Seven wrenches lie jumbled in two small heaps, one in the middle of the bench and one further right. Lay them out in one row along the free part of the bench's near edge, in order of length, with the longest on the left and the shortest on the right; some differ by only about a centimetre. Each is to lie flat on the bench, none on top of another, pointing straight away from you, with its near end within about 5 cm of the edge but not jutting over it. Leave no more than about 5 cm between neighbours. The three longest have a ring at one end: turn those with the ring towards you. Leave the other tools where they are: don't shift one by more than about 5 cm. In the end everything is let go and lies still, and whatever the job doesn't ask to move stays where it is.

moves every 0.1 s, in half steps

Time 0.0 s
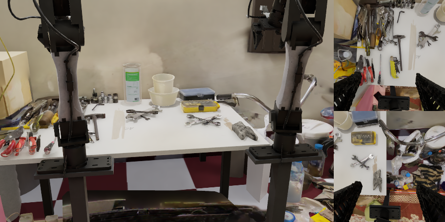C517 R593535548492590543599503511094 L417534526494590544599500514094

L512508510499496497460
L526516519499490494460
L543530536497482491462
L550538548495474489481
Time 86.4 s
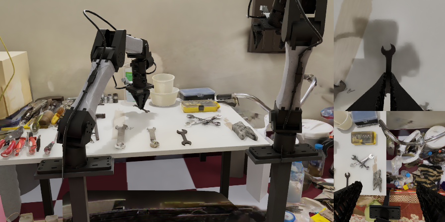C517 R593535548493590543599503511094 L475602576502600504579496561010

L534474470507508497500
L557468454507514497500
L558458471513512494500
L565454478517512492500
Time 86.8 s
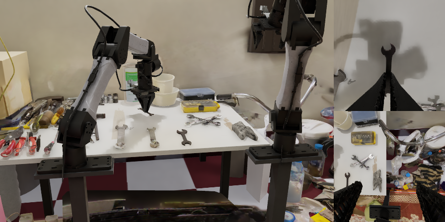C517 R593535548493590543599503511094 L482602568500600501584499555010

L563464474517512492500
L565472464513512494500
L570474460512512493500
L580472459513514492500
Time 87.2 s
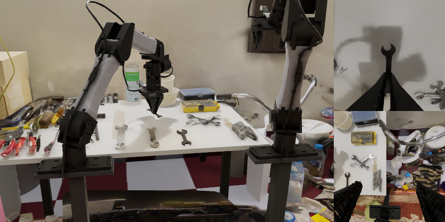C517 R593535548493590543599503511094 L491601560500600501588499548010

L578472458513514492500
L575470459513514492500
L574470458513514492500
L574472458511512491500
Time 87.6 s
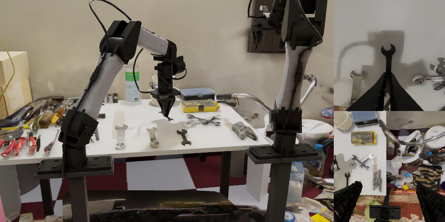C517 R593535548493590543599503511094 L502601550500600502592499539010

L573474455511512491500
L574474453508512491500
L574474453508512491500
L575474451508512491500
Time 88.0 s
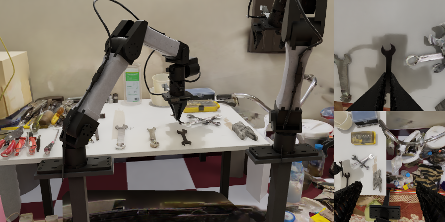C517 R593535548493590543599503511094 L513601541501600502595499531010

L575474451507514490500
L574474453507512490500
L577472453507512490500
L580474452505512489500
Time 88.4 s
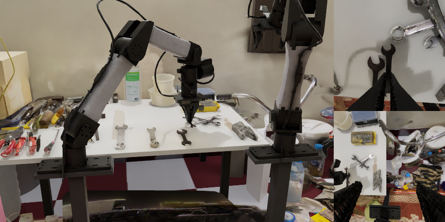C517 R593535548493590543599503511094 L524599532503600503597497522010

L578480451503514492500
L571498446498514496500
L565516445496512499500
L552530446492510504500
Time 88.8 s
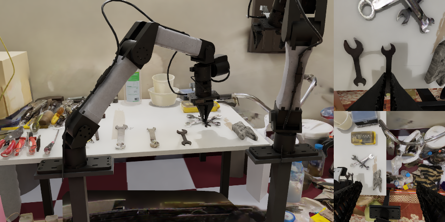C517 R593535548493590543599503511094 L536597524506600505599493513010

L532528459492506504500
L518532476492502504500
L506536487492500504500
L506540494492498504500
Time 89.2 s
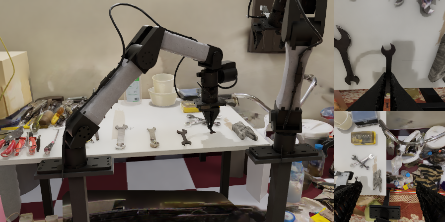C517 R593535548493590543599503511094 L539600520504600503599496510010

L504542493492500504500
L507536493493500503500
L509522494
L509520497
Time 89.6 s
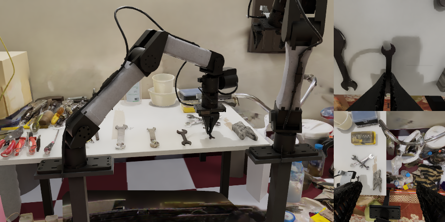C517 R593535548493590543599503511094 L539605519501600501599499510010

L509520497496498499500
L508526496494498501500
L508530496493498503500
L505526496493500503500
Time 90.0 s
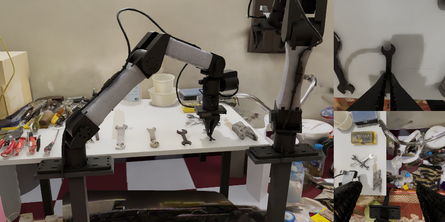C517 R593535548493590543599503511094 L539608520500600501599500511010

L503518495
L502512494
L502508494
L503508492
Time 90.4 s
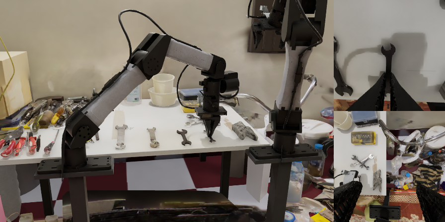C517 R593535548493590543599503511094 L540609520499600500599501511010

L503510492
L500510493
L500508493
L501502496
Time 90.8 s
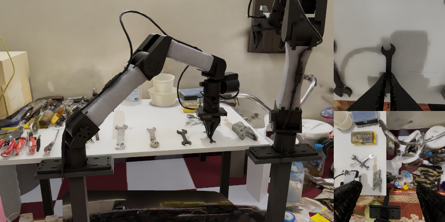C517 R593535548493590543599503511094 L540609520499600500599501511010

L501502496
L499502497
hold
hold
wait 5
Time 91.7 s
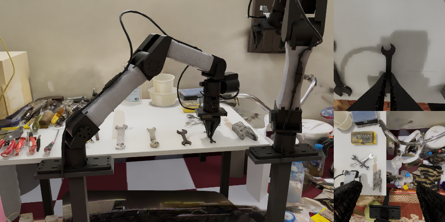C517 R593535548493590543599503511094 L540609519499600499599501511010

L500502500500500500519
L500502500500500500519
L500502500500500500512
hold
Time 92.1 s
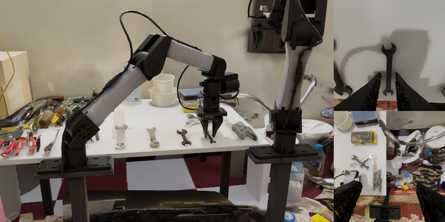C517 R593535548493590543599503511094 L540609519499600498599501511027

L502484501
L502466501
R486514503499496497460 L487440501503500499512
R472528503496490495460 L472418503503498499512
R476526503496492495460 L473428501503500499507
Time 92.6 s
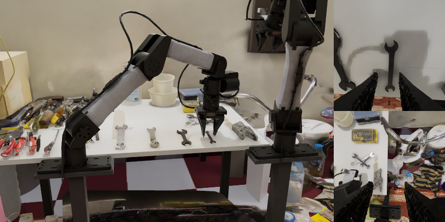C517 R591538548491591540599504514050 L538607518496600497599504511039

R465532506498488492471 L457418503507500497500
R459542511499486490481 L441410509509500494500
R455546511498484489495 L437414511510500492500
R453546512501484488500 L439418520514500490500
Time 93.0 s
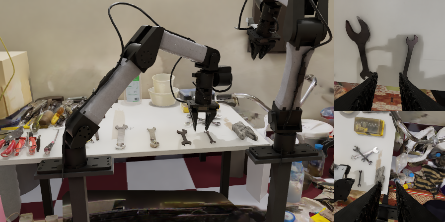C517 R583545548490593535597501525027 L530601517494600495599506512039

R453548517502484487500 L440430522514502490500
R446558517499482487500 L438438521515504491500
R462544518501488488500 L456444526517504489500
R462548521499486490500 L452442528519504489500
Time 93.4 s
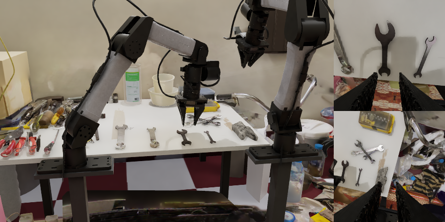C517 R575553548491594532593497536027 L520596516494600494599507512039

R458558523498484489500 L442442529519504489500
R446572520494480487500 L425440527520504492500
R457558517496484488500 L442444529521502490500
R459558518498482489500 L441446531523504491500
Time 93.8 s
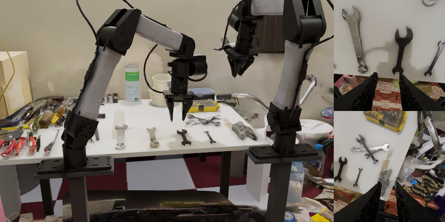C517 R567562550492596527589494546027 L510592517495600496599505513039

R459560518498480489500 L436452527523504491500
R448574516494474487500 L419452525522504493500
R460562514495478489500 L436452527522504493500
R461562512495476489500 L438452529522506493500
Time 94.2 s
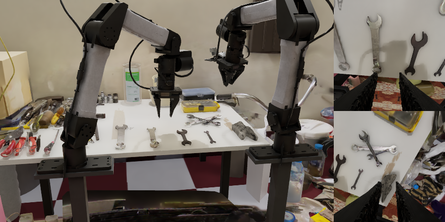C517 R560571551493597523583493555027 L499589518496600498599504514039

R460564514495474489500 L433456525522506493500
R449578512493468488500 L414458522521504497500
R461566508493474488500 L431460524522504495500
R465566506495474489500 L433458525522506495500
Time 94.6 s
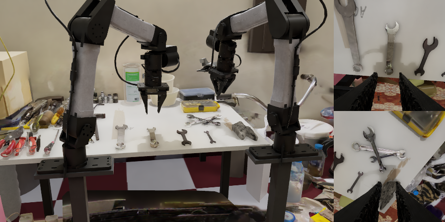C517 R553580553493598518575493565027 L488586518497600500599503514039

R464566507494472491500 L426462521521508497500
R458580506492466490500 L409462521521506497500
R468568501492474490500 L431464521521506497500
R474560500493474493500 L430466519522506500500
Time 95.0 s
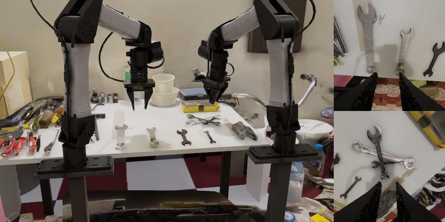C517 R547589554495599514566493574027 L477583520498600503599501514039

R477554499494476494500 L425468515521508502500
R475562498492472494500 L406468515521506502500
R480552494492478494500 L427468516521506502500
R484544492493480496500 L426468514521508502500
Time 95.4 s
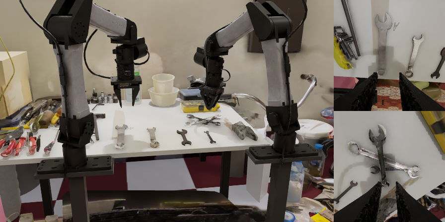C517 R545595555496599512559492580027 L466581521499600506599500515039

R488536492493484496500 L421472510518508502500
R488540490492484497500 L404472508518506502500
R492538487491486496500 L428472507518506502500
R493528486492488497500 L433472504515510503500
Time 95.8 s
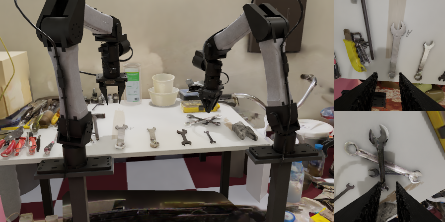C517 R544598556496599512555492583027 L455578522499600509599500516039

R494520484494492498500 L427474502515510503500
R494518484494492498500 L406474500514508504500
R497518483494494498500 L431476495512508503500
R497518483492494497500 L437476494512512503500
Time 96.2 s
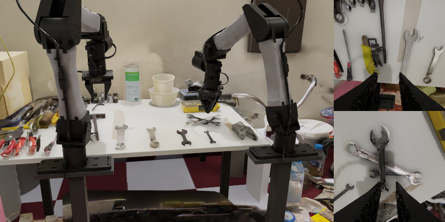C517 R543599556496599511553492584027 L443576524498599512599500517039

R498518484494496498500 L431478495512512503500
R498514489494498498500 L417476495513508502500
R500506493 L422474494513508502500
L441474495513512502500
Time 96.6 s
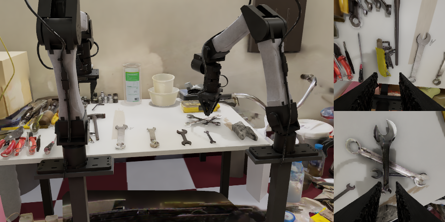C517 R543601554497600509552494585027 L430576523497599513598500518039

L456474497513514502500
L464474500515512503500
L472472503515510503500
L476472503515508503500
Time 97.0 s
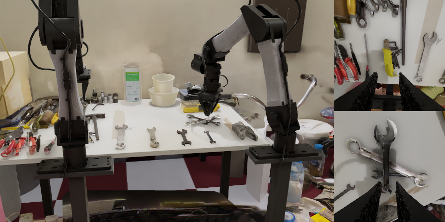C517 R543601554497600509552494585027 L424576522498599513599500515039

L479470506515508503500
L478470507515506503500
L477470509517506504500
L477470509517504504500
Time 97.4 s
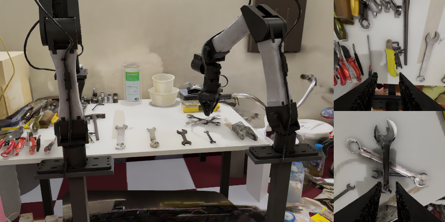C517 R543601554497600509552494585027 L422575522499599513599499514039

L479470510514504504500
L483470511514504504500
L490470512514504504500
L493476507512504503500
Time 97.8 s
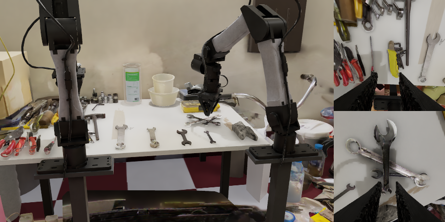C517 R543601554497600509552494585027 L420574523498599515599500513039

L494478506512502503500
L494478506512502503500
L493478507512502503500
L496478507512502503500
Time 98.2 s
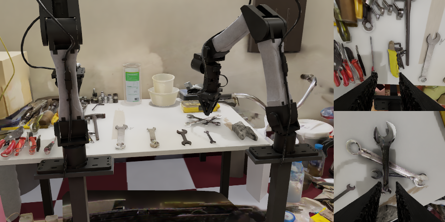C517 R543601555496600509552494585027 L420574522498599515599500513039

L496480507512502503500
L497484508511502502500
L497490508
L498498506
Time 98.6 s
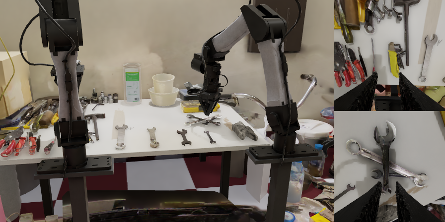C517 R543601555496600509552494585027 L420572522498598519599500512039

L499500504
hold
hold
hold
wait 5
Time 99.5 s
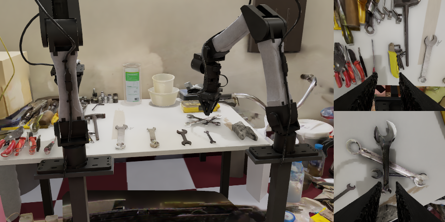C517 R543601555497600509552494585027 L420571523498598520599500512039

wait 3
R498510496
R496518492501500498500
R497524493
R501530496498502496500
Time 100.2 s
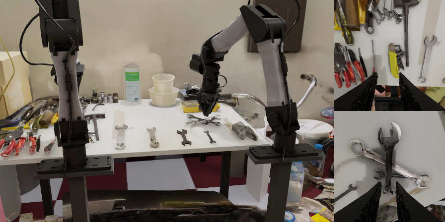C517 R542601554497600508551495586027 L419571523498598520599500512039

R507534497496502495500
R507534497496504495500
R504530501498504496500
R503526502499504497500
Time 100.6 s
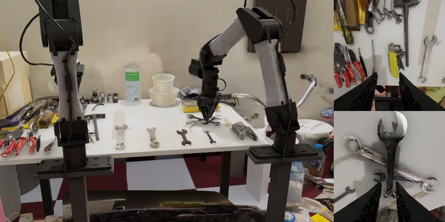C517 R542605553499600505551496586027 L419571523498598520599500512039

R502520504
R502520504501504498500
R501520506499504497500
R501518506
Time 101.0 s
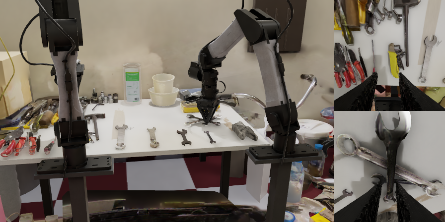C517 R543608552501600503551498586027 L419571523498598520599500512039

R500512507
R499504509
R500504507
R500504507
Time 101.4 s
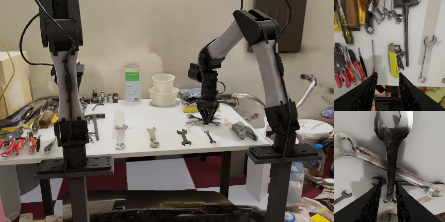C517 R543608552501600502551498586027 L419571523498598520599500512039

R498504506
R499504504
R499504504
R499504504
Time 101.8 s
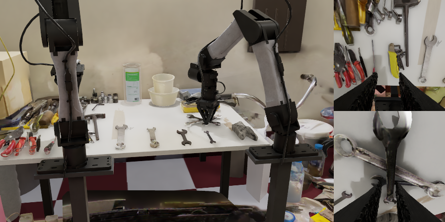C517 R542608553501600502552498585027 L419571523498598520599500512039

R501504503
R501504503
R501504503503500499479
R501504503503500499479
R502504501501500498490
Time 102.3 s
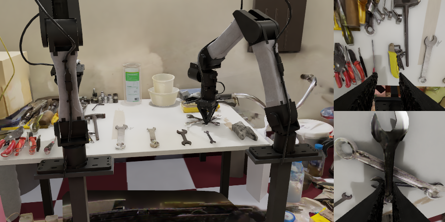C517 R542608553500600503552497585014 L419571523498598520599500512039

R506504499501500498492
R507504497499500497492
R507504497499500497492
R505494496503498499490
R505484496504500501490
R505466496509498504490
R505448496513498506490
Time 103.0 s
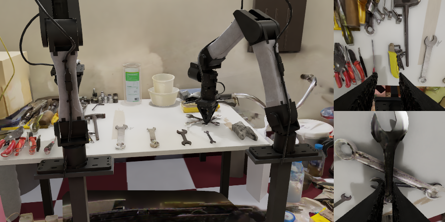C517 R542608553499600505552496585014 L419572523498598520599500512039

R505440496514500507490
R501430498515498510490
R498436499512498510490
R498448499509498508490
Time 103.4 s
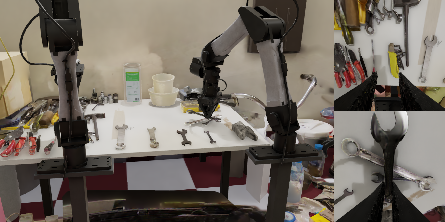C517 R542604554497599510552493585014 L419572523498598520599500512039

R499460497506498506490
R501466496
R502466494
R502466494
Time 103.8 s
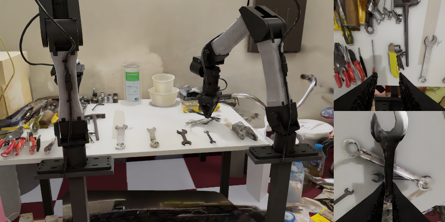C517 R542603554497599511552492585014 L419572523498598520599500512039

R501468496
R501476496
R502490494
R503500492
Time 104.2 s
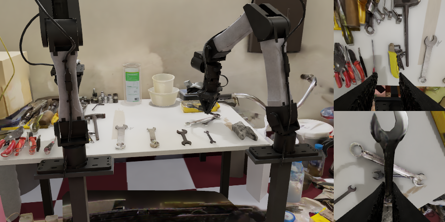C517 R542599554495599514552491585014 L419572523498598520599500512039

R502502494
hold
hold
hold
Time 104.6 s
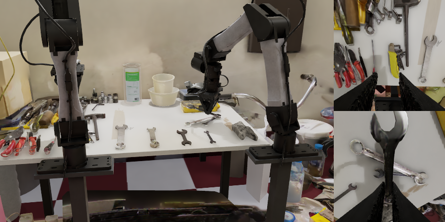C517 R542599553495599513552491585014 L419572523498598520599500512039

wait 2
R488494492499506502490
R478488483499512504490
R459486464497524508490
R442484450496534509490
